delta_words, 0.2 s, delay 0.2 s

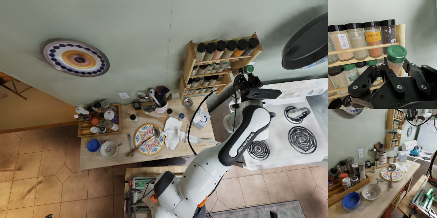R 407 576 380, 2 -1 100, 99 11 -1, 41. Camera 1206, 0 96 30, 100 0 0

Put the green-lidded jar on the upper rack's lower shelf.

R left 6 down 19 away 40 tipaway 7 cw 5 tipleft 3 close 40
